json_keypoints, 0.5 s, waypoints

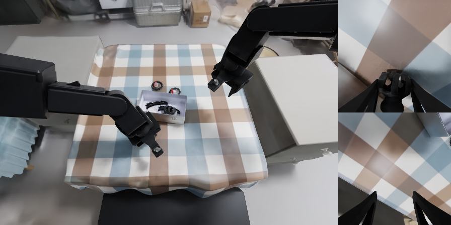R 553 -167 125, -1 0 -100, 75 66 -1, 55. L 416 96 25, 13 -17 -98, -59 78 -21, 47. Base. Camera 216 24 545, 49 0 -87, 1 -100 0
{"right": {"points": [554.5, -167.0, 245.2, 524.7, -191.9, 125.6, 581.1, -142.0, 124.8]}, "left": {"points": [400.8, 117.0, 141.8, 396.6, 122.5, 17.4, 436.1, 70.4, 31.8]}, "base": [0.0, 0.0, 0.000]}

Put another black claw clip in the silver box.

{"right": {"points": [554.8, -167.1, 245.1, 524.4, -192.4, 125.5, 581.7, -141.7, 124.7]}, "left": {"points": [397.3, 115.4, 178.5, 396.1, 115.6, 56.2, 425.5, 79.5, 65.1]}}
